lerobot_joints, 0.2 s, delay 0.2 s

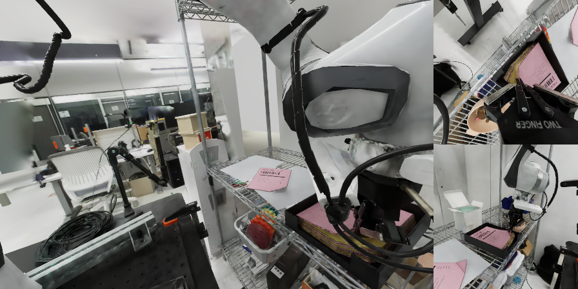R joints -4 39 -10 -110 41 149 -7, 624 -126 69, 16 21 -97, 63 73 26, 4. Camera 308 -266 342, 32 92 -23, 92 -36 -16
{"j1.pos": -4.0, "j2.pos": 39.2, "j3.pos": -9.9, "j4.pos": -110.1, "j5.pos": 40.7, "j6.pos": 149.1, "j7.pos": -6.6, "grip.pos": 4}

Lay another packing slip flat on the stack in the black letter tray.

{"j1.pos": -4.0, "j2.pos": 39.3, "j3.pos": -9.9, "j4.pos": -110.2, "j5.pos": 40.7, "j6.pos": 149.2, "j7.pos": -6.6, "grip.pos": 51}
